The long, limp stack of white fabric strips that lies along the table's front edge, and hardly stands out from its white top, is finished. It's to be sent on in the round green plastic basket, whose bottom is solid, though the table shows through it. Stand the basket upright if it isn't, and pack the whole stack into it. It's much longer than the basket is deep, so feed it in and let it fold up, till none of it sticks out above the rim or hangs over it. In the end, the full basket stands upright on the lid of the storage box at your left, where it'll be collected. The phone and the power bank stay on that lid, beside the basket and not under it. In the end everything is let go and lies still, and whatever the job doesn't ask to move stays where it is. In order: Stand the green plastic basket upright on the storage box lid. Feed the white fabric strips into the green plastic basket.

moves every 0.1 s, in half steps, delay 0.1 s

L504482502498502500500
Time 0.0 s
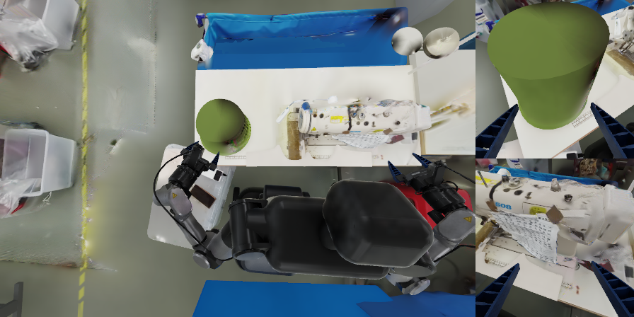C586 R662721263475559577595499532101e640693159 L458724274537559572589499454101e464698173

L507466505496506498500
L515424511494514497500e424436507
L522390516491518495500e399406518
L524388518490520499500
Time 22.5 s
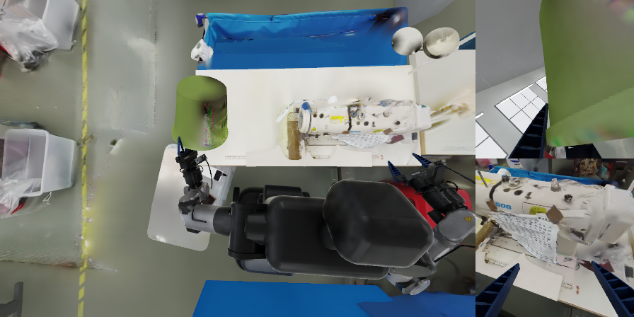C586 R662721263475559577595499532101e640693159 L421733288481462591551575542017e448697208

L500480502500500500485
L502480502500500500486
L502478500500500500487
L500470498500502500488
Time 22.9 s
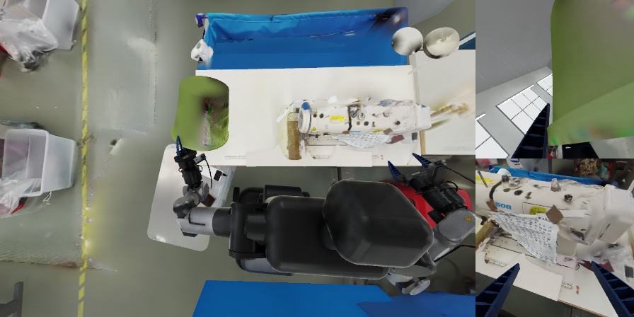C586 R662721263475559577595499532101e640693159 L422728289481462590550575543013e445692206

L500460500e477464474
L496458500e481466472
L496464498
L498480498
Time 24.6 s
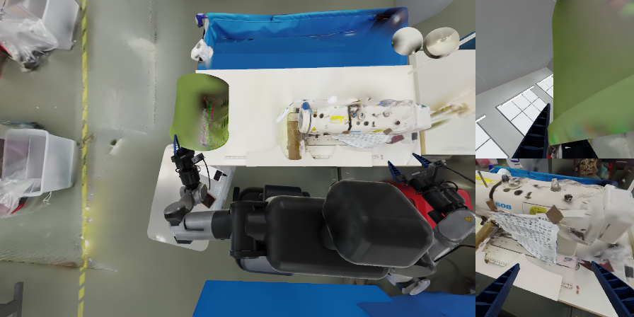C586 R662721263475559577595499532101e640693159 L421719288482461590550576542012e440684201

L479454454497500534490
L471434433495500551490
L468430425493500555490e482432456
L474434424493500553490e489436453
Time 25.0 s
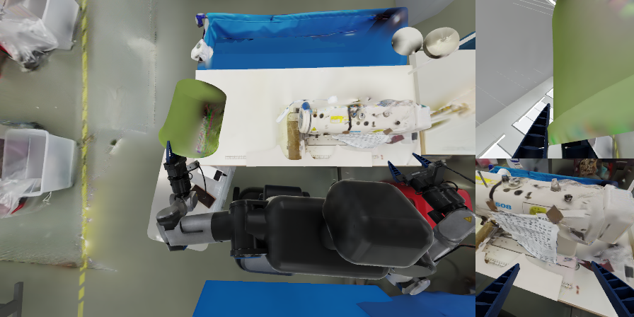C586 R662721263475559577595499532101e640693159 L417708278492459591527587541012e436674198

L476442422491498555490
L482450423489500555490
L488456423487500554490
L492460420485500554490e504440459
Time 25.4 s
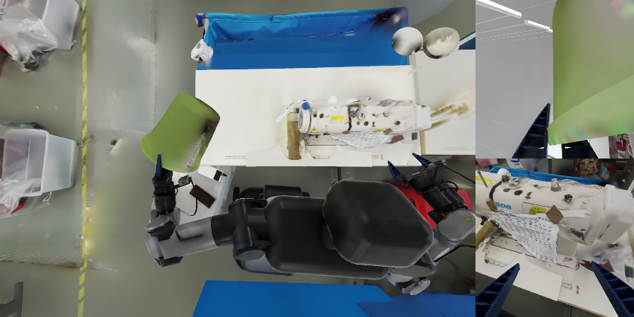C586 R662721263475559577595499532101e640693159 L413695262508464593490592537012e434662191

L497468424483502552490e510442457
L493470424483500552490
L499482434477502551490
L502492440473502549490
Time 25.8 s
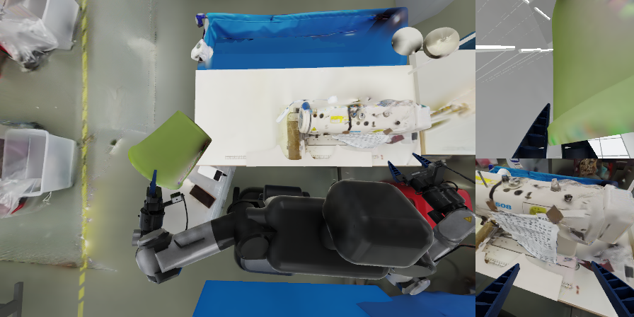C586 R662721263475559577595499532101e640693159 L413688246521483596451583525012e435648185

L504496441470502547490
L504500443470502545490
L506514443468504543490e516438496
L506524443466504542490e518442494
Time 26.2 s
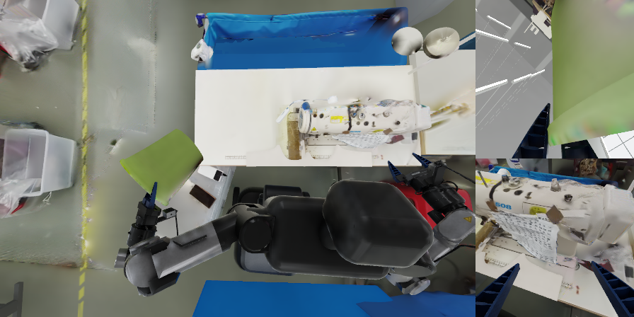C586 R662721263475559577595499532101e640693159 L414688236524508597427568513012e437636185

L504532443464504542490
L506544443462504540490
L508552443462506538490e517448510
L508552443460506538490e523446506
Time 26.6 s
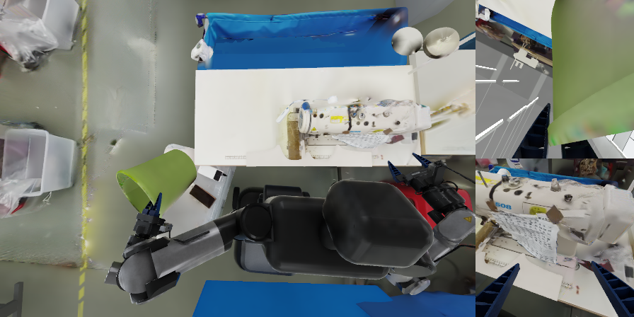C586 R662721263475559577595499532101e640693159 L416696224521539590410544502012e440625187

L506552441464504538490
L508562437465504534490
L509572429467504531490
L509580427467504529490
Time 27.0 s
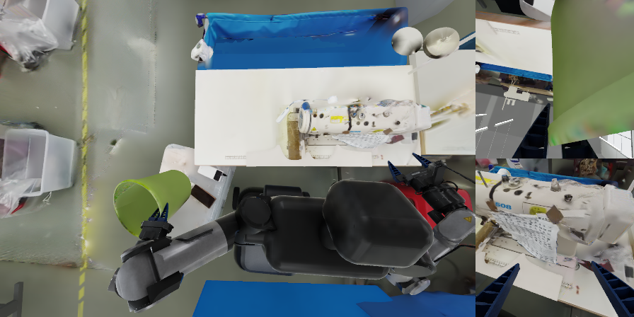C586 R662721263475559577595499532101e640693159 L417709212510565575401517499012e443618188

L509584425469504527490e517496464
L507584427470504525490e519502452
L506580437478502520490
L507580447481502516490
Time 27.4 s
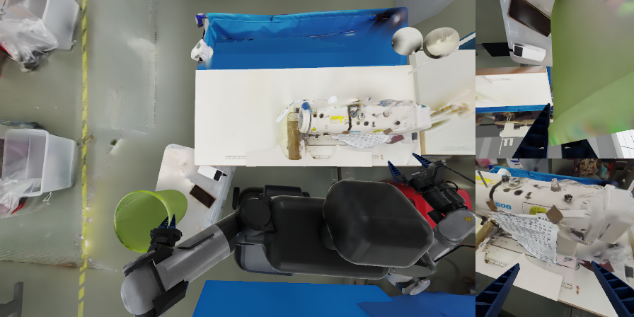C586 R662721263475559577595499532101e640693159 L418727197497581558400496501012e446618181

L506572459489502509490
L503558474496500504490
L500540482
L501526488
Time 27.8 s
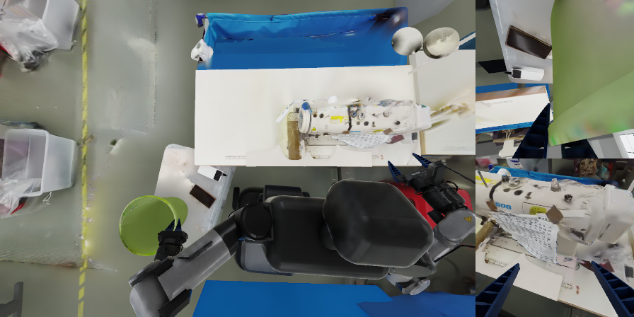C586 R662721263475559577595499532101e640693159 L419740190492584553401489502012e446624174

L501514492
L501506492
L501502494
L501500494
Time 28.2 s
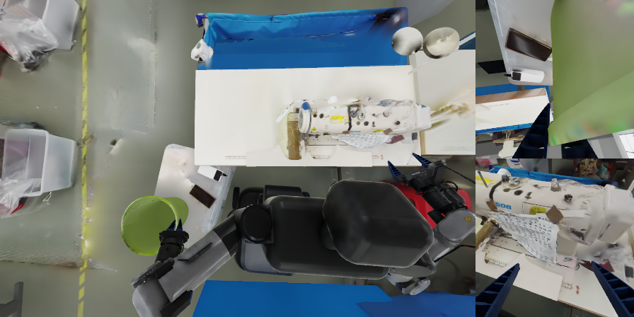C586 R662721263475559577595499532101e640693159 L419742190492584553401489502012e446627172

L501500494
L499502494
L500502496
hold
hold
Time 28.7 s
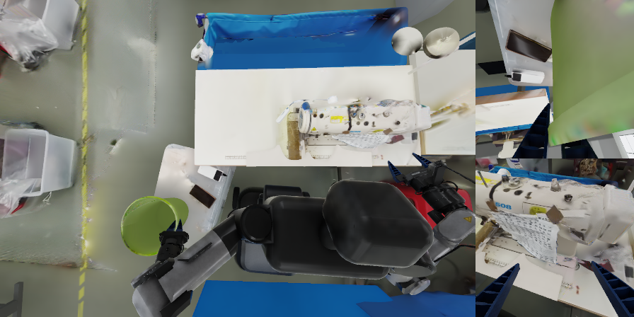C586 R662721263475559577595499532101e640693159 L419742189492585553401489502012e447627172

hold
L500502498
L500506498
L500508500
L500506500
L500506500
L500508500
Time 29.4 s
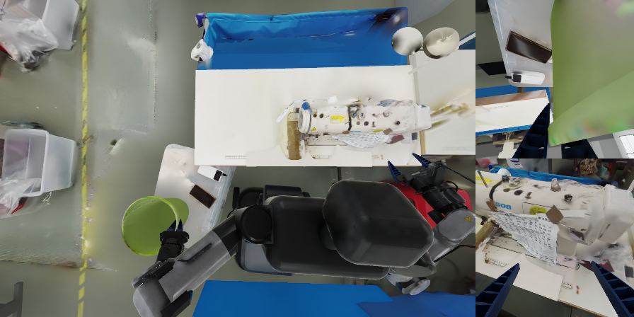C586 R662721263475559577595499532101e640693159 L419744189492585553401489503012e446628172

L500508500
L500506500
L500506500
L500508500
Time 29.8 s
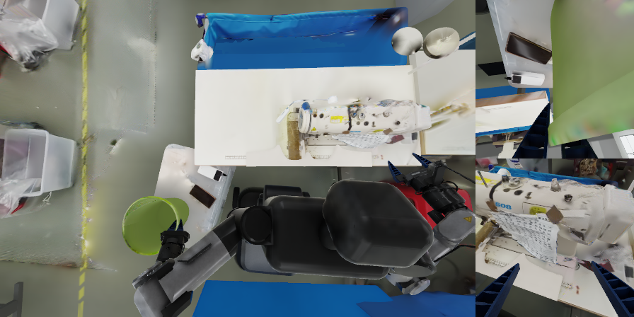C586 R662721263475559577595499532101e640693159 L419745189492585553401489502012e446629171

L500508500
L500506500
L500506500
L500508500
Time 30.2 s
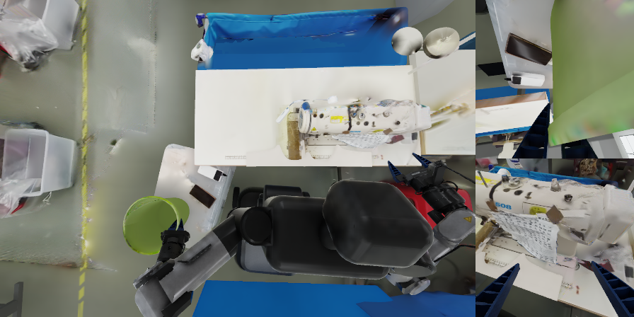C586 R662721263475559577595499532101e640693159 L419747189492585553401489503012e446630171

L500508502
L500506500
L500506500
L500508500
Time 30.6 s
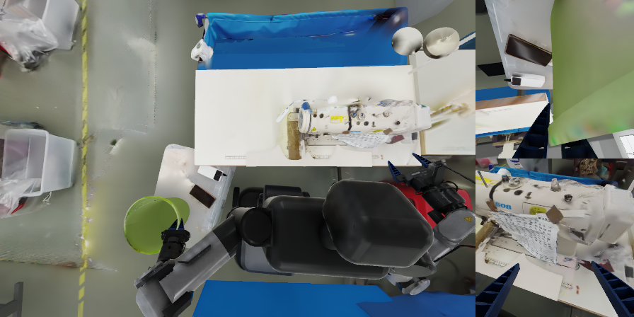C586 R662721263475559577595499532101e640693159 L419748189492585553401489503012e446631170

L500508500
L500508500
L500500500
L500500500
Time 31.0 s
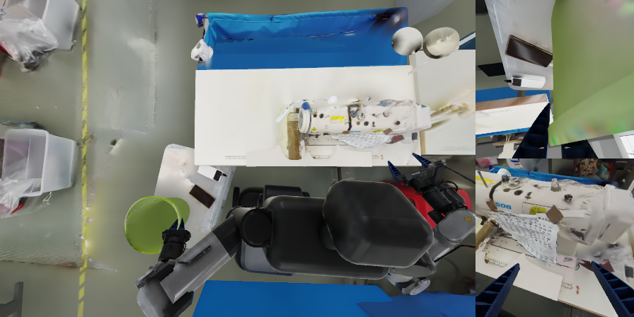C586 R662721263475559577595499532101e640693159 L419749189492585553401489503012e446632170

hold
hold
L500500500500500500540
L500500500500500500540
L500500500500500500534
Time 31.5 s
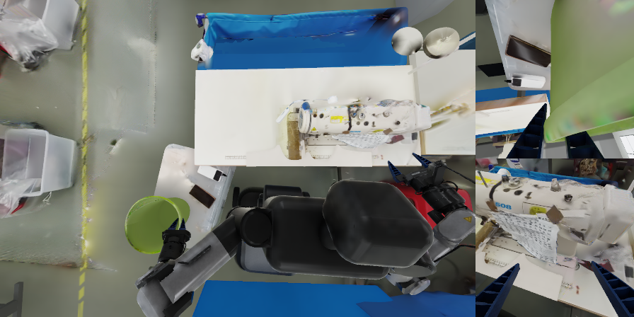C586 R662721263475559577595499532101e640693159 L419749189492585553401489503031e446632170

L500500500500500500515
hold
hold
hold
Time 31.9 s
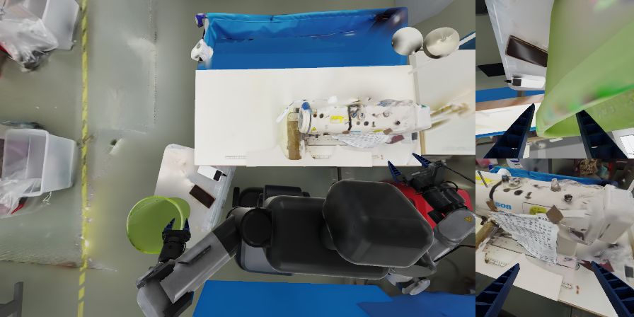C586 R662721263475559577595499532101e640693159 L419749189492585553401489503055e446632170

hold
L502490498500500500505
L501478494500500500505
L503452486500500500518
L502430480500500500516
L503422474498500500523
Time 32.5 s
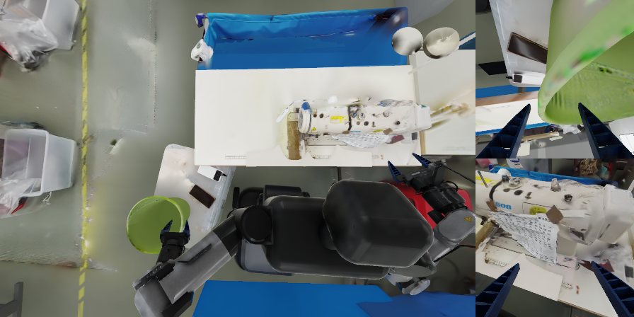C586 R662721263475559577595499532101e640693159 L419740186492584553401489503074e447626172

L503420474498500500516
L502454484500500498508
L501488492
hold
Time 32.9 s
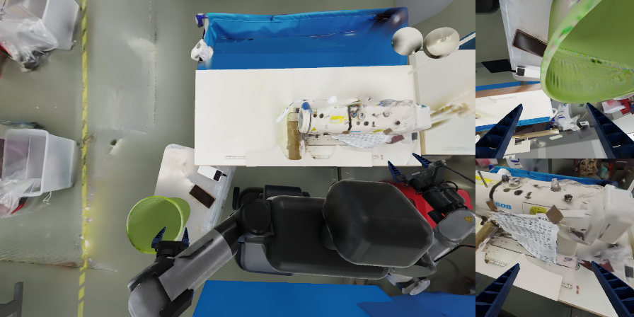C586 R662721263475559577595499532101e640693159 L420730183492584553401489503089e449619175

hold
hold
L517502506500496498500
L533504513497494494500
L573510527497488486500
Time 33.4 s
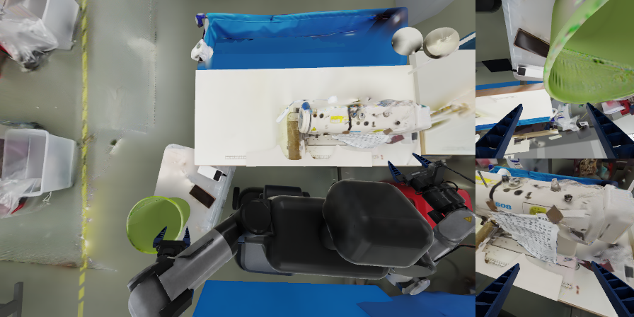C586 R662721263475559577595499532101e640693159 L422730184493585553400491501089e449618175

L606514538494482480500
L619516543494480479500
L617516543496480478500e529472489
L611520547494478477500e528480481
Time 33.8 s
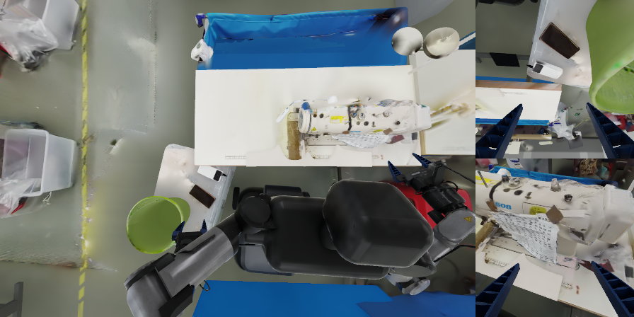C586 R662721263475559577595499532101e640693159 L443734191498587548401504489089e451613179

L604524554494478477500
L593532565491478473500
L582540574487476469500
L569550588487478465500
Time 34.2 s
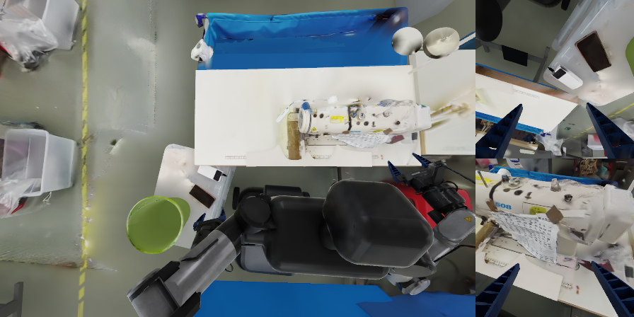C586 R662721263475559577595499532101e640693159 L464741202507591541407521470089e454613173

L560556595486476461500
L553558607486476459500
L550566620482472456500e479686446
L551568628482474458500e437688516
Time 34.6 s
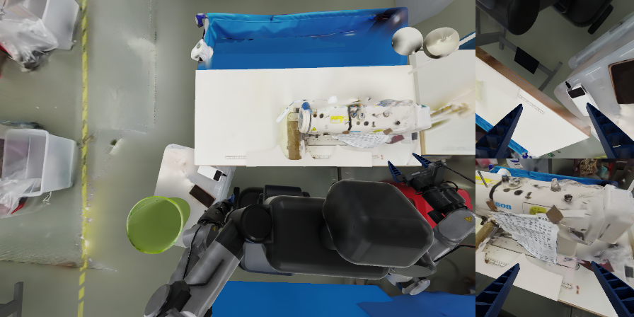C586 R662721263475559577595499532101e640693159 L476753217526592530423539449089e456631161

L554560619486478461500
L567552592483478468500
L576542579479478472500
L593528565480480478500
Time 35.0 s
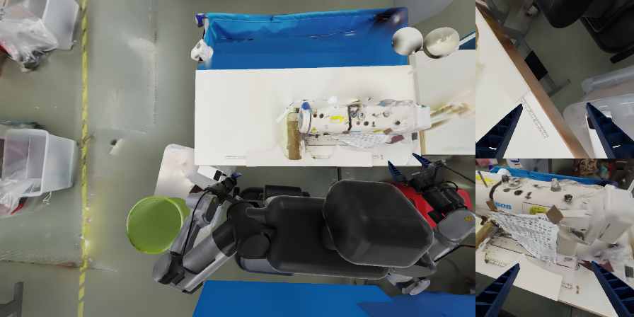C586 R662721263475559577595499532101e640693159 L488765237545586524448547429089e446664169

L604520556480480484500
L619510547479482486500
L625504540477482490500
L631500539479484492500
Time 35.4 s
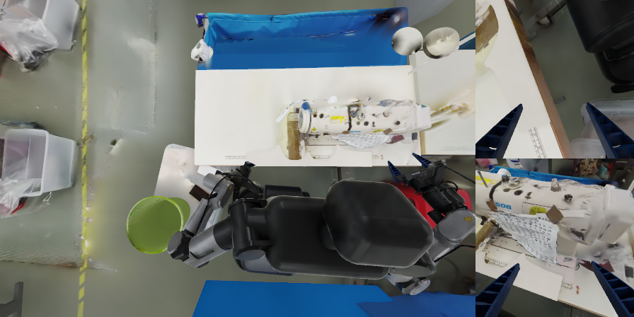C586 R662721263475559577595499532101e640693159 L509770247550585516466537414089e450687180

L632498537479484490500
L632498535477482490500
L628500534477482492500
L630500533477482492500
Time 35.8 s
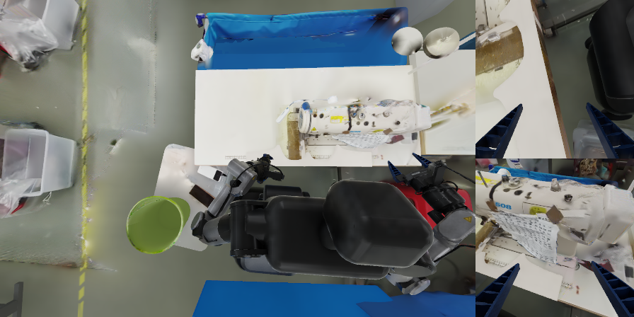C586 R662721263475559577595499532101e640693159 L535771254553584508481521404089e464707193

L630500531475482492500e575546591
L617498529479484492500e557528589
L599500526483488496500
L568500517488492497500
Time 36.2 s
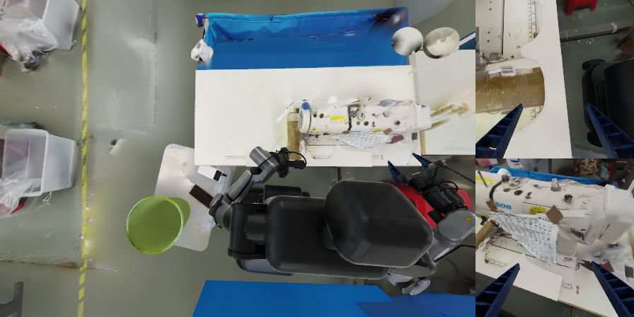C586 R662721263475559577595499532101e640693159 L560772260556583501496505400089e479717209

L543498510492494497500e510500541
L517502504e491496529
L504502502
hold
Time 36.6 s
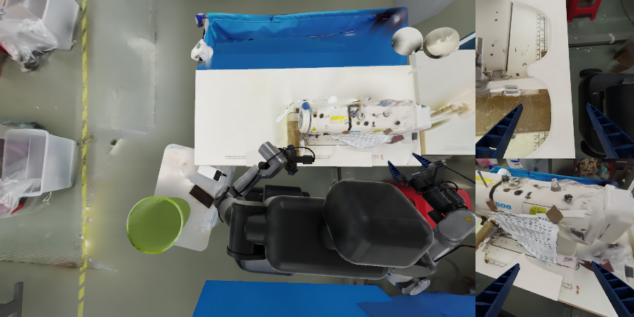C586 R662721263475559577595499532101e640693159 L567772262557582499500499400089e484718216

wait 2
L502502500
L502504500
L502506502e478492522
L502506502e471488529
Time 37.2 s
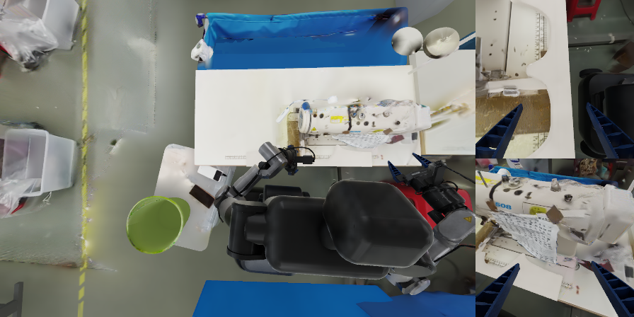C586 R662721263475559577595499532101e640693159 L568772262558582499500499400089e483718217

L498508500
L502508500
L502508500
L504506500e485494516
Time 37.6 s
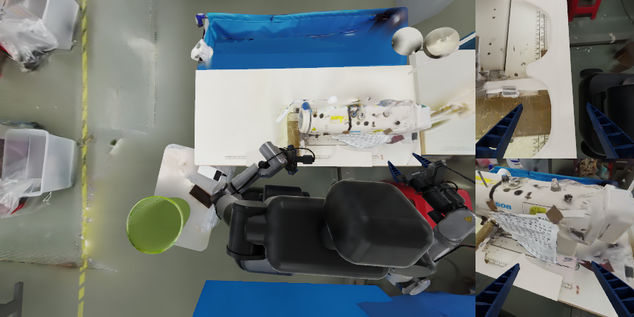C586 R662721263475559577595499532101e640693159 L568774262557582499500499400089e480716220

L504506500502500500500e484492518
L500508500
L500508500
L500506502
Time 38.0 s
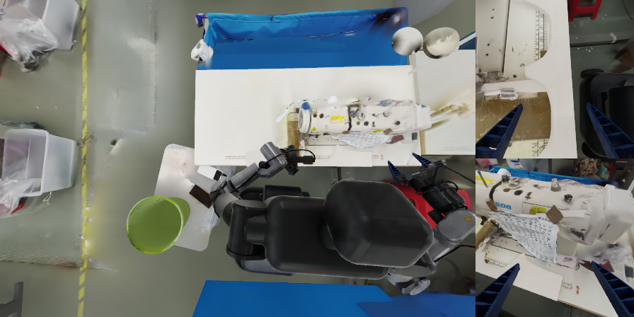C586 R662721263475559577595499532101e640693159 L569775262558582500500500400089e479715222

L500506500
L502506500
L500508500
L500508498
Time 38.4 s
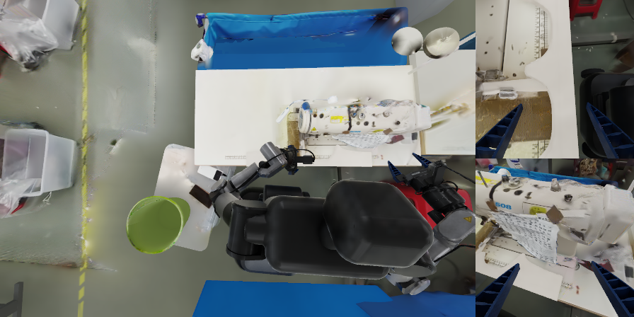C586 R662721263475559577595499532101e640693159 L569776262557582500500500400089e479715222

L500508498
L502508498e494498505
L502508498e494498505
L498506500
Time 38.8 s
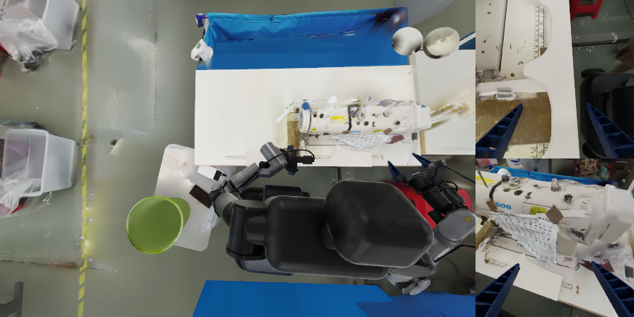C586 R662721263475559577595499532101e640693159 L569778262558582500500500400089e479715223

L498508498
L498510498
L500500500
L500500500500500500500
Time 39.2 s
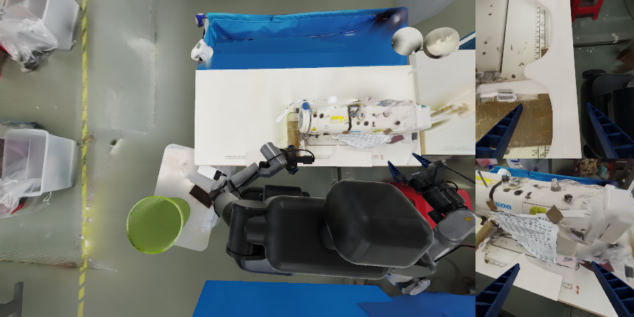C586 R662721263475559577595499532101e640693159 L570778262558581500500501400089e479715223

hold
hold
L498502498500500500460
L498502498500500500460
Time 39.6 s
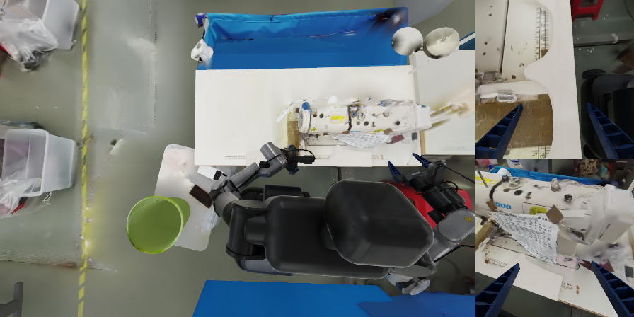C586 R662721263475559577595499532101e640693159 L570778262558581501500501400083e479715223

L498502500500500500460
L498502500500500500460
L498502500500500500460
L498502500500500500460
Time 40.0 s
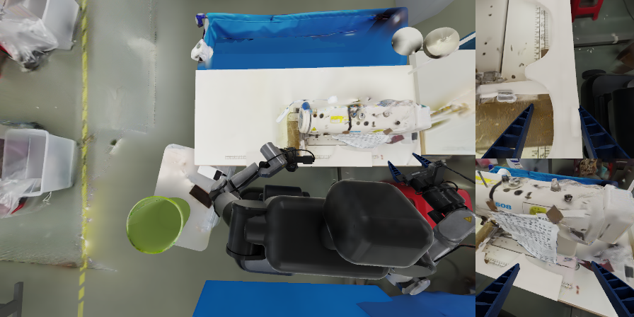C586 R662721263475559577595499532101e640693159 L570778262559581501500501400058e479715223

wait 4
L496492500
L494484503
L488458505
L485436508
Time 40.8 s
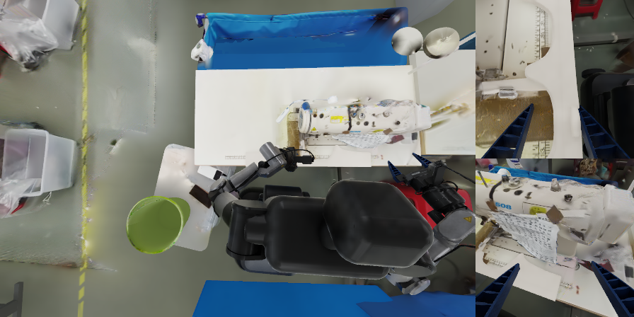C586 R662721263475559577595499532101e640693159 L568776262558582500500500400058e477715223

L471418513501500494490
L459408512501500492490
L443406512501500492490
L437404508501500492490e415444516
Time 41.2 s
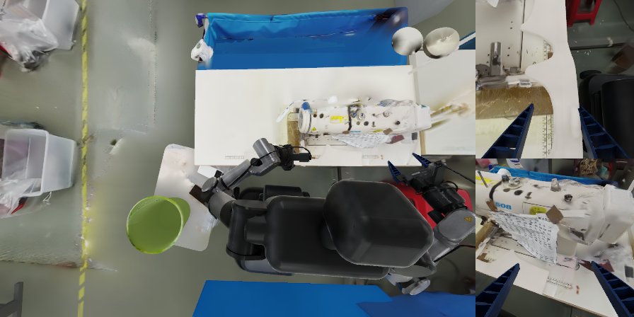C586 R662721263475559577595499532101e640693159 L561759264561579500500500400058e469710225

L427402509501500492490e405428513
L423400510503502490490
L420400508503500488490
L420402506503498490490
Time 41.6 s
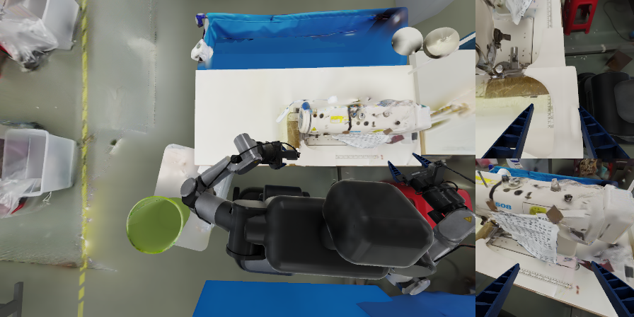C586 R662721263475559577595499532101e640693159 L545739265566575499499499400058e451697225

L418404506503496492490e426406467
L416406506501494492490e434402458
L410412507499488494490
L408416507499480494490
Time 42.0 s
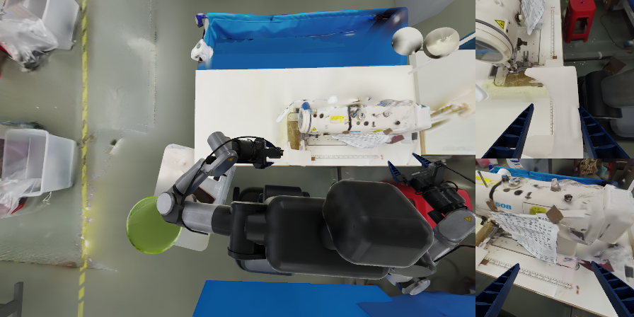C586 R662721263475559577595499532101e640693159 L528719265572570501502500400058e438680216

L400424506500472498490
L396430504500464502490e492452402
L394434504500458502490e502456399
L390440503498454504490
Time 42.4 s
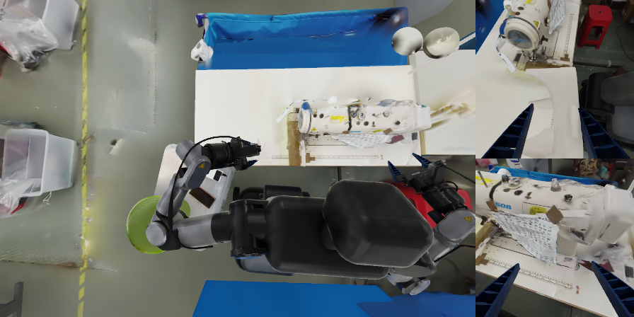C586 R662721263475559577595499532101e640693159 L507703267570569517524499403058e435670199

L388440503498450504490
L388438505500450504490e519468426
L390436505500452504490e518452434
L388438503498450504490
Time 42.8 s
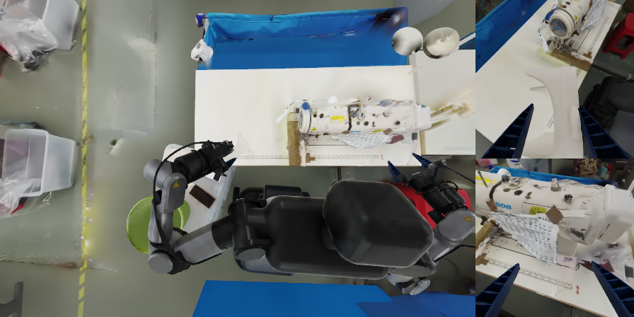C586 R662721263475559577595499532101e640693159 L483691267558571539556499417058e438664183

L388440501498450504490
L388438501498450504490e516448460
L391438495500450504490e520438456
L394440488498450504490
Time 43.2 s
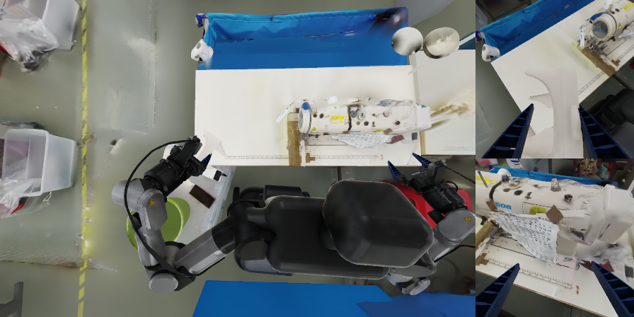C586 R662721263475559577595499532101e640693159 L460678268539573556582500443058e441655174

L399442474498450502490
L404444461498450504490e536448454
L410446443500450504490e553442443
L415450430498448502490
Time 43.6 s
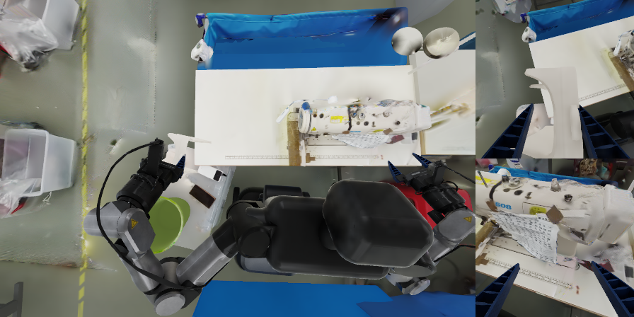C586 R662721263475559577595499532101e640693159 L439666261514575565597502477058e447645165

L420450420498446500490
L421450413500446502490e570448451
L423450411500446502490e578440456
L422452407498446500490
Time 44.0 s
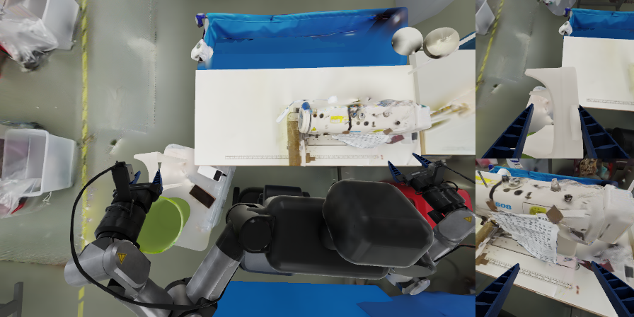C586 R662721263475559577595499532101e640693159 L421656245488575565599502516058e459636156

L425450409498446502490
L427452409498446502490e563436490
L432456406498448500490e564428500
L436462398496446496490
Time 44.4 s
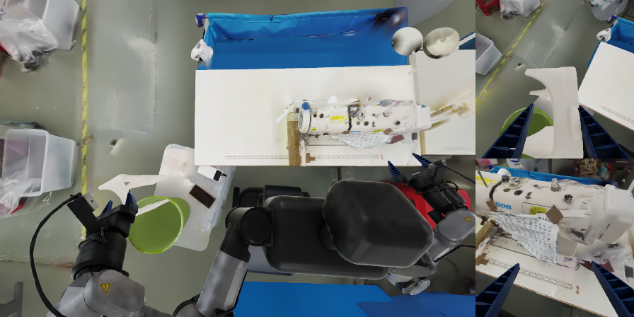C586 R662721263475559577595499532101e640693159 L406646225464575555585503553058e471624152

L450472398495448494490
L460482399493452493490
L475492406491458491490e541442524
L483496413491464489490e539440530
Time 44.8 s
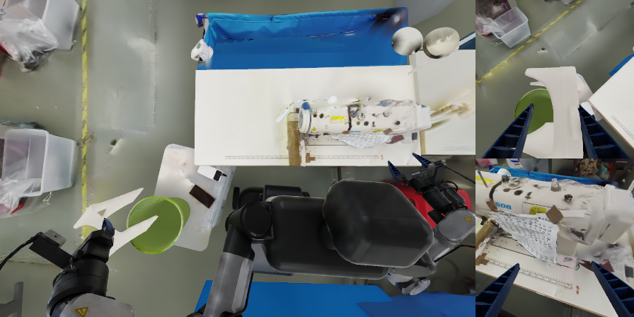C586 R662721263475559577595499532101e640693159 L396641205451579536561502579058e479614154

L490500421491468489490
L495504432493472491490
L497506448495478492490
L498504456497484494490e510478517
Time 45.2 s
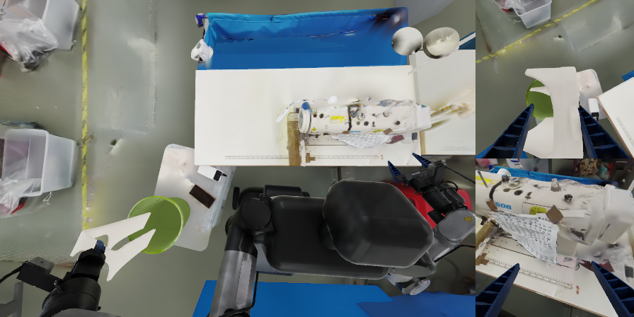C586 R662721263475559577595499532101e640693159 L394641190450584520542503591058e483606159

L499502472498490496490e508480515
L500500480498492496490
L501500492
hold
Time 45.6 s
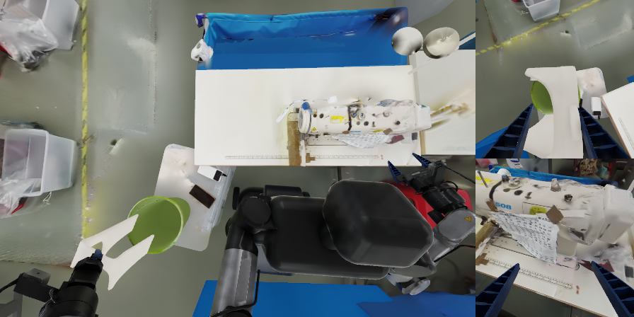C586 R662721263475559577595499532101e640693159 L393641184452586515536504593058e484603161

hold
hold
hold
hold
